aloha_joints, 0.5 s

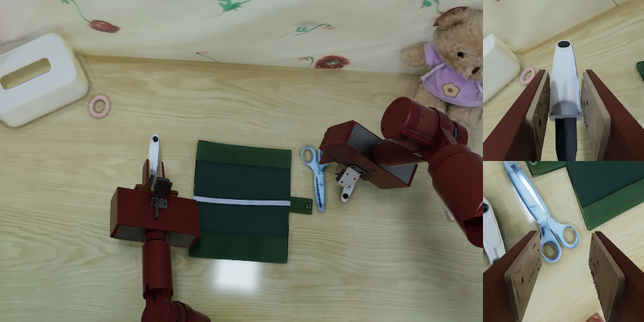R joints 29 105 92 51 -145 -42 10, 492 -108 102, 3 40 -92, 33 86 39, 29. L joints 52 96 130 92 -134 71 -28, 441 215 110, 86 23 -47, 0 -90 -44, 18. Camera 281 37 1106, 19 2 -98, 11 -99 0
[0.903, 1.668, 2.271, 1.602, -2.346, 1.235, -0.487, 0.24, 0.508, 1.838, 1.597, 0.892, -2.536, -0.734, 0.169, 0.39]

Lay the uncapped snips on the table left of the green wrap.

[1.087, 1.580, 2.083, 1.634, -2.185, 1.245, -1.199, 0.04, 0.428, 1.926, 1.415, 0.741, -2.732, -0.963, 0.339, 0.38]
